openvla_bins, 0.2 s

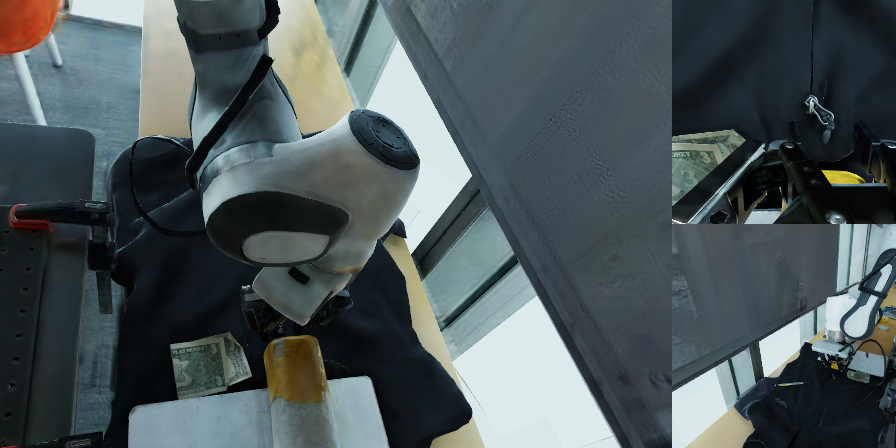R -73 141 617, -33 61 72, 92 3 40, 43. Camera 589, 32 -61 -72

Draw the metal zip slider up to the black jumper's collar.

128 128 128 128 128 128 112
